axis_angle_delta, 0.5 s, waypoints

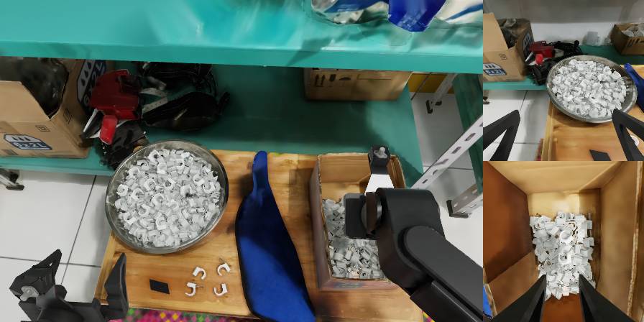R 545 -196 118, 25 1 -97, 1 -100 0, 34. L 437 238 165, 93 2 -38, 2 -100 -1, 99. Camera 340 -21 711, 46 6 -89, 8 -100 -3

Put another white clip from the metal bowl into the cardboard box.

right position: -0.6 11.2 4.4; rotation: 0.10 -0.07 0.99 17.5; gripper: 4.0
left position: 0.0 0.0 0.0
